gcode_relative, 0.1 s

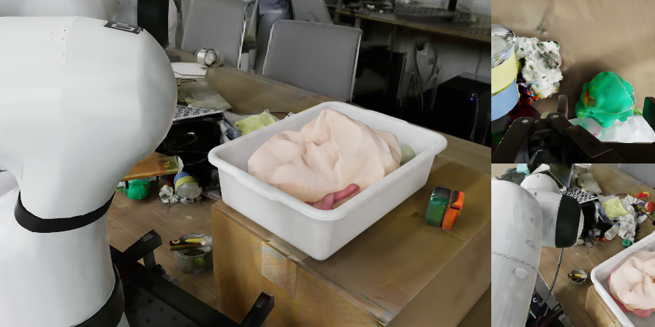R 494 553 56, 16 33 -93, -87 49 2, 73. Camera -128 -343 721, 66 56 -50, 65 -76 0

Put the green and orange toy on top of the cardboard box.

G91 G1 X-0.2 Y-0.1 Z0.4
